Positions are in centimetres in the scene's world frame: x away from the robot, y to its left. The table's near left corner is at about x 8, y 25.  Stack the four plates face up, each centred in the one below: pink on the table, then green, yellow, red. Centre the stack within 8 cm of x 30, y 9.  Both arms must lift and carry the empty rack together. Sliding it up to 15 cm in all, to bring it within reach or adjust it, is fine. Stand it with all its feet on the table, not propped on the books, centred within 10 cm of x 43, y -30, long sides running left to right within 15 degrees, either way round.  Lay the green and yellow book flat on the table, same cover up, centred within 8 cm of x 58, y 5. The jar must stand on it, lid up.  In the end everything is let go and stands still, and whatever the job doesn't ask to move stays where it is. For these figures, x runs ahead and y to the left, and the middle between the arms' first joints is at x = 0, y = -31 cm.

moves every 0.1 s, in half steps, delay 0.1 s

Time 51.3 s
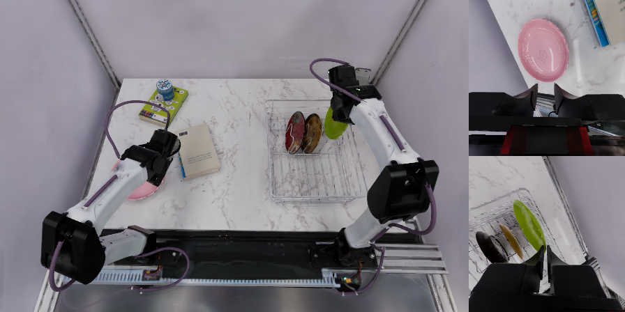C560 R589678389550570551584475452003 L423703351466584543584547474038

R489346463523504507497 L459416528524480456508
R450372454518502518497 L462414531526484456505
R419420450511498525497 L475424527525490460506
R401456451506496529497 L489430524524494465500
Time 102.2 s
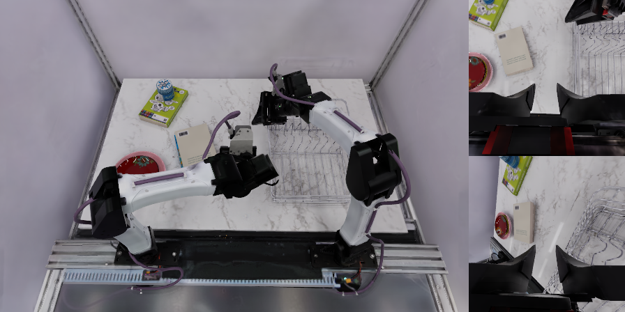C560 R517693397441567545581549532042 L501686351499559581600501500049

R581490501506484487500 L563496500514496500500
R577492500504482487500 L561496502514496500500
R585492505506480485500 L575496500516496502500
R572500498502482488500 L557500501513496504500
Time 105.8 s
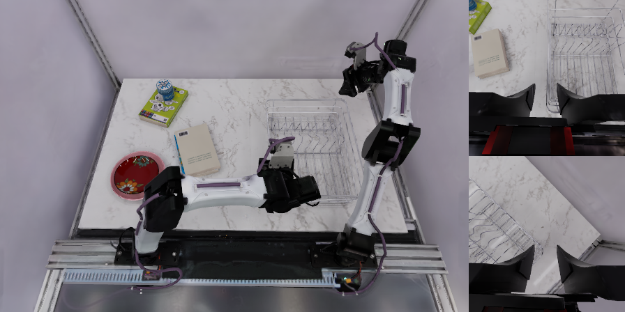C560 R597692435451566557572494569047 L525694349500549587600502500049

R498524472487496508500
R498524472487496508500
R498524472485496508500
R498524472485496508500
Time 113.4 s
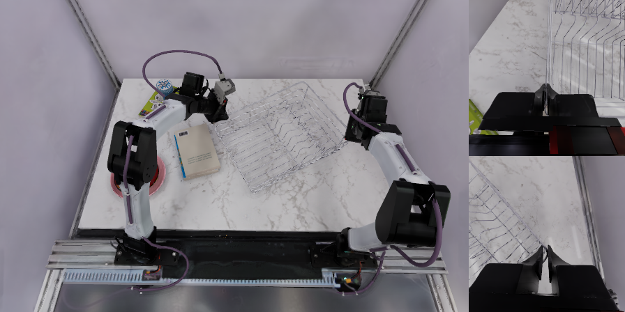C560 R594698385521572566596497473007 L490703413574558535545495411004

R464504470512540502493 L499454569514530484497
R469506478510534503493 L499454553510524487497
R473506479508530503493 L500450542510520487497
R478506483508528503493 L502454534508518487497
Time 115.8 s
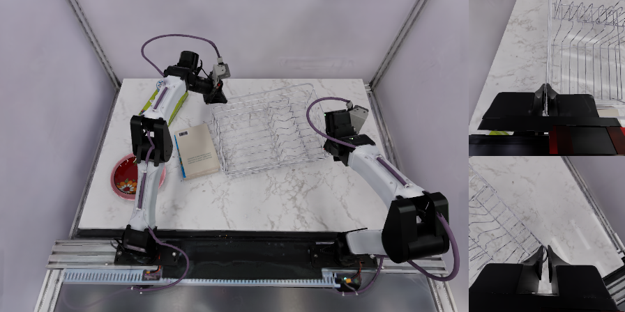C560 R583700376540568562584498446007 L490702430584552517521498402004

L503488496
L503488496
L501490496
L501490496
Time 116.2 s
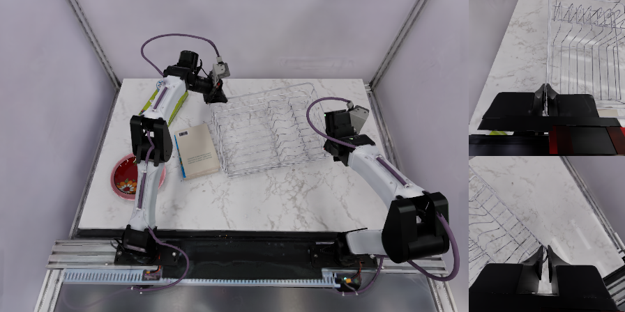C560 R583700376541567562584499446007 L490701430585550517521497402004

L501492496
L501492496
L501492496
L501492496
L501492496
L501492496
L501492496
L501492496
R495506507 L496496499502498502497
R492510515498496500493 L490502501
R489518524498494500493 L483512506502496502497
R488524528498494500493 L479518511
R489520526500494500493 L483520510502496502497
R493516521 L489524510
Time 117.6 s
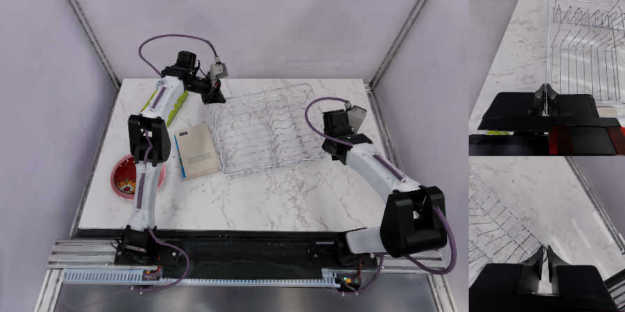C560 R582703378540568561584499446007 L488702430585550517522497403004

R496514517 L493526509
R496516517 L493528509
R496516515 L493530509
R498516514 L495532507
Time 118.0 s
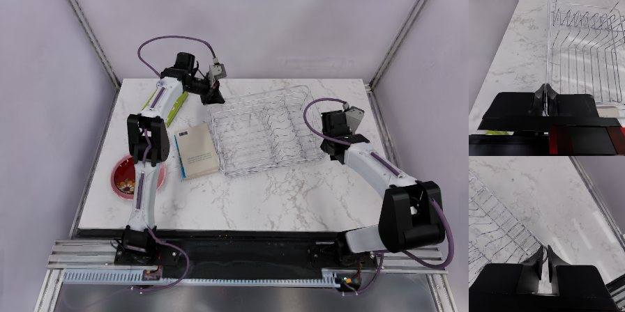C560 R582705379539569561584499446007 L487703430585550518523496403004

R498516512 L495534507
R498514512 L495536505
R497514510 L495538507
R497514510 L497540504
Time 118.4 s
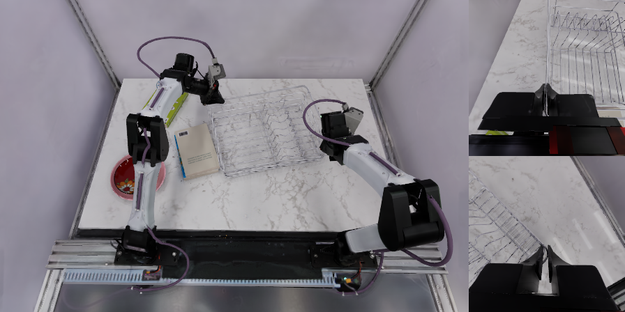C560 R582707379539568562584500446007 L487703431585548519523497403004

R499514508 L497540504499498506497
R499514506 L497542504499498506497
R499514506 L495542505499498506497
R499514506 L495542505499498508497
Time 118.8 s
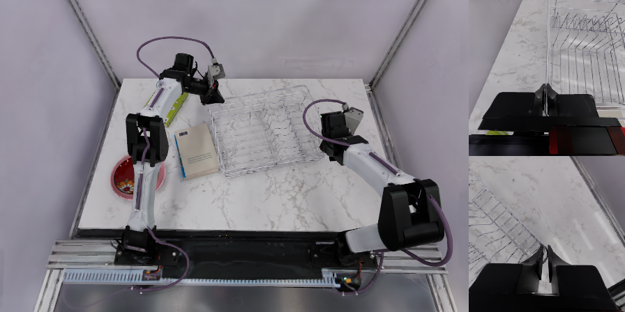C560 R582707380539568562584500446007 L487703431586548519523498403004

R499514506 L494540503499498508497
R499514506 L494540503499498508497
R499514506 L492538503497496508497
R499514504 L492536503497496508497
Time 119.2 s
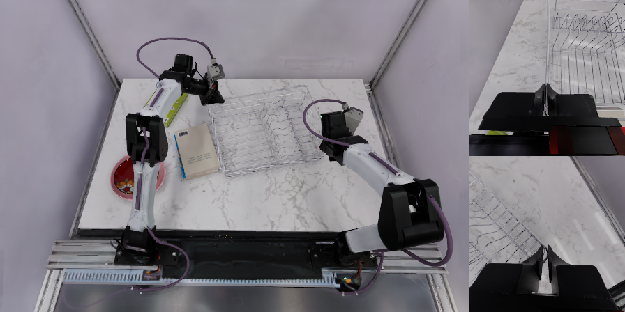C560 R581706380539568562584501446007 L487703431586547519523499403004

R499514504497496496493 L492534503497496508497
R499514504497496496493 L492532501497498508497
R500516502496496497493 L492530501495498509497
R500516502496496497493 L492528501495498509497
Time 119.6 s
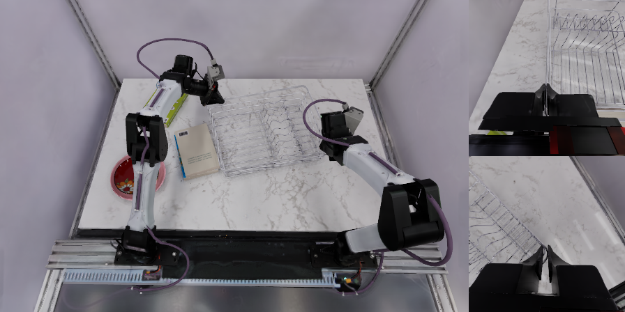C560 R581706380539567563584501446007 L487704432586547520523499403004

R500516502496496497493 L494526501495496509497
R500516502496496497493 L494526499495496507497
R500516502496496497493 L494524499495496507497
R500516502496496497493 L494524499495498505497
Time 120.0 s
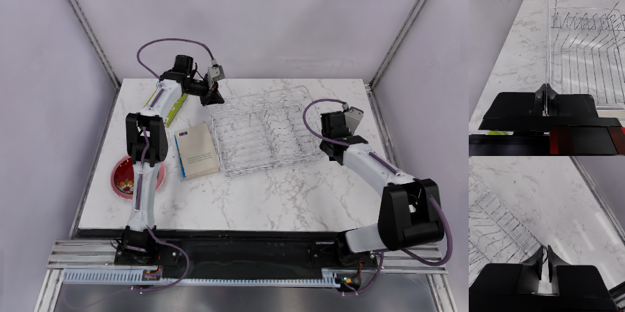C560 R581706380539567563584501446007 L487704432586547520522500403004

R500516500496496497493 L496522499495498505497
R500516500496496497493 L496522499495498505497
R500516500496496497493 L496518501497498504497
R500516500496496497493 L496516499
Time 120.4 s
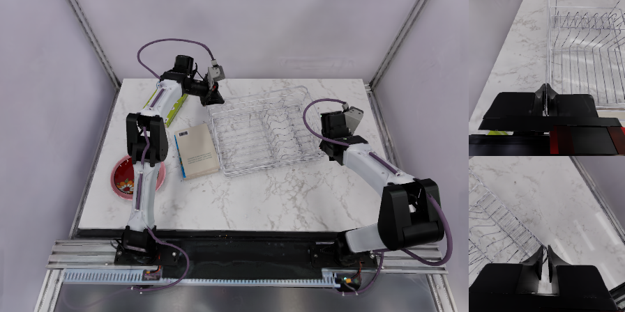C560 R581706380539567563584501446007 L486705432586548520523500403004

R500516500496496497493 L496516499
R500508500494496497493 L496506499
R500498500494496497493 L496498499
R500494500496496497529 L496494499496498503533
R500490500496496497529 L496490499496498503533
R500486500496496497526 L498482498498500498528
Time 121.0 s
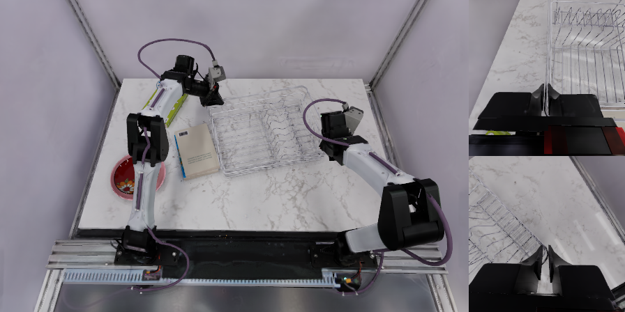C560 R581706380539567563584501446022 L485707431583552520525498403021

R500480500496496497500 L506454501505504491500
R500466500494496497500 L508434501508506483500
R500452500494496497500 L510416503511506474500
R500432500496496497500 L512388502513506464500
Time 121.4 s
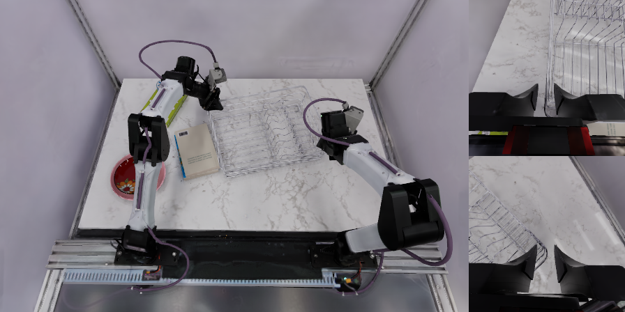C560 R581705381539567563584501446035 L484709431580556520527496404036

R501422494496496497500 L518360500516508455500
R503410490494496497507 L506332487520508451506
R502428486494496497507 L502330488524510456506
R502452484494496497505 L501334492527510462505
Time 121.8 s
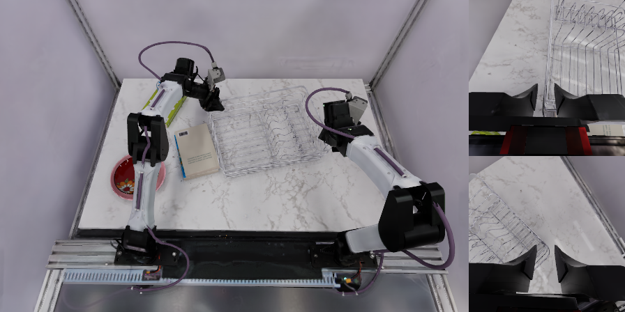C560 R581695383539566564584502446039 L485708430584551520529490405039

R503480479489496495500 L510346499530512468500
R504462481489496495500 L506342481528514466500
R502460486494496497508 L507356479526514468508
R501460492496496497508 L505356479526514470508
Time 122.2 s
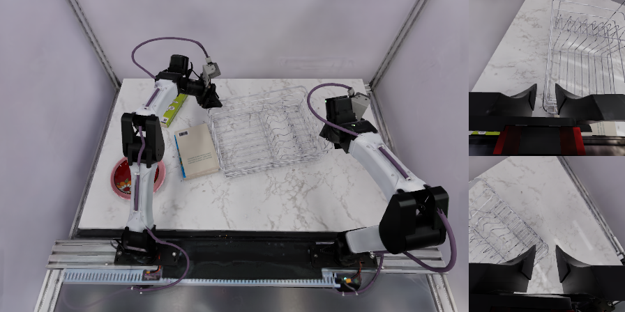C560 R581691382539567563584501446043 L483703429585547522530490405043

R503476490496496497506 L507358491529514472506
R502454486494496497500 L496344472528514470500
R501452490496496497500 L496352472527514472500
R501454492 L499354474527514472500
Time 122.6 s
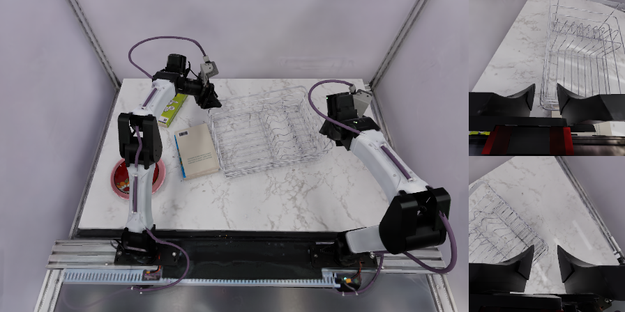C560 R581688382539567563584501447049 L482700428586545522530489405050

R503446490494496497500 L490334467531514472500
R502458484492496497500 L496352466527514472500
R502458488494496497500 L498364468525514475500
R502482486494496497500 L505374477525516475500
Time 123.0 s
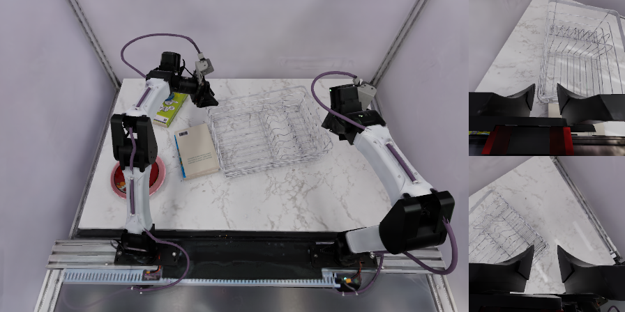C560 R581681383539566564585502447049 L479693425587543524530491405050

R502494484489496495500 L510388481523516477500
R502492488492496497500 L512394480523516477500
R502492488494496497500 L510394483523516477500
R501492492496496497500 L510398483521514479500
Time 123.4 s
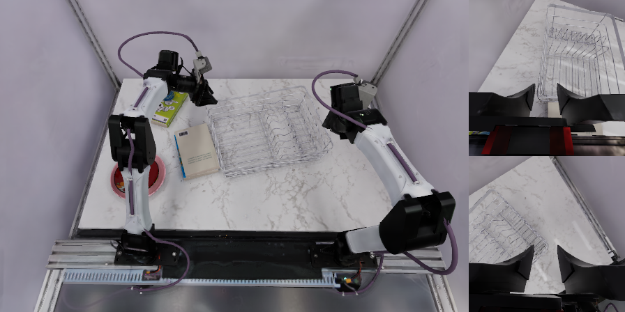C560 R581681382539567563585501447049 L479690425588542524530492405050

R499494494 L510410485520514481500
R499494496 L512434486514512484500
R498494500 L513466488507510489500
R498496500 L509492493501508492500
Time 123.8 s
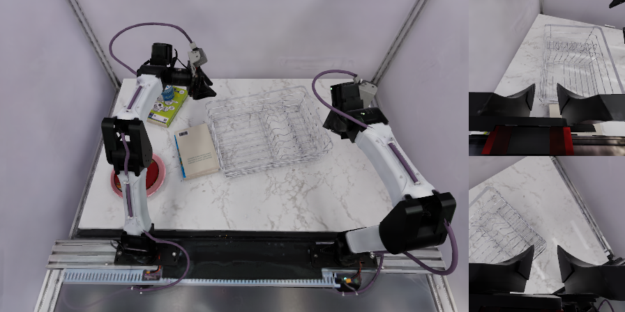C560 R582680381539568562585498448049 L479678424591533524526499403050

L505506495496504497500
L504510499
L500512502
L500514502
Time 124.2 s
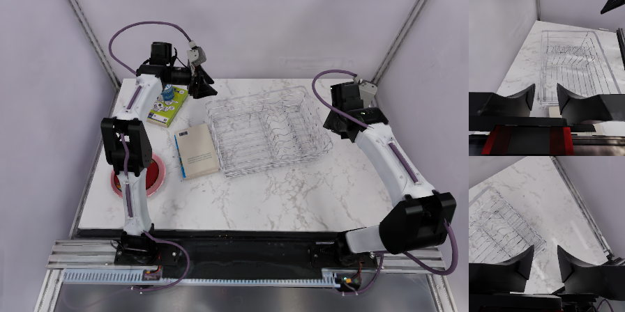C560 R582680380539568562585498448049 L480676423593530522523500403050

L500514502
L500514502
L500512502
L500512502
L498512502
L499512504
L499508504
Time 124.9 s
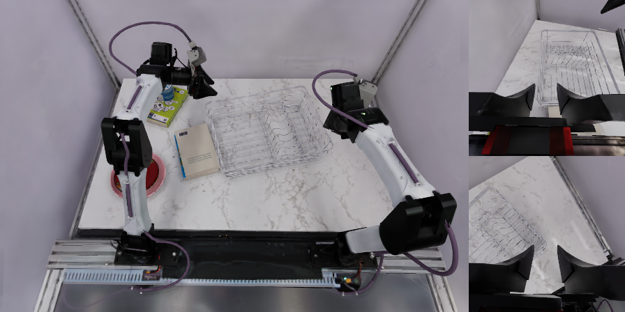C560 R581680380539568562585498448049 L480677423593530521523498403050

L498504502
hold
hold
hold
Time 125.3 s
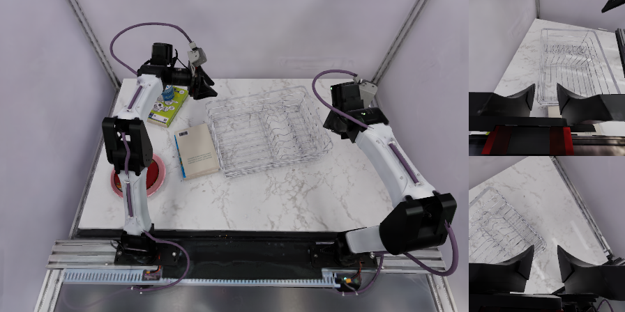C560 R581680380539568562585498448049 L480678423593531521523497403050

hold
hold
hold
hold
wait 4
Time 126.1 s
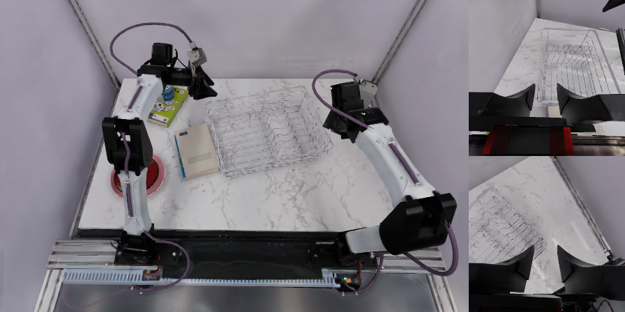C560 R581679381539568563586499448049 L480678423593531521523497403050

hold
hold
hold
hold
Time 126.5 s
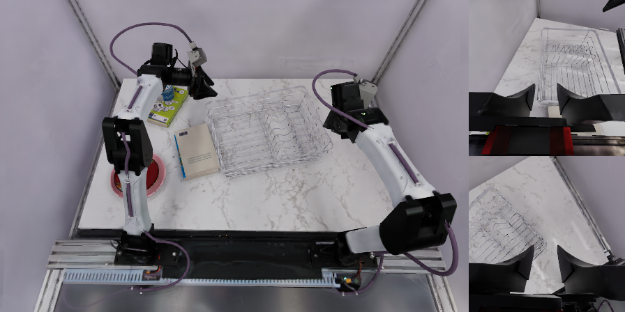C560 R581679381539568563586499448049 L480678423593531521523497403050

done
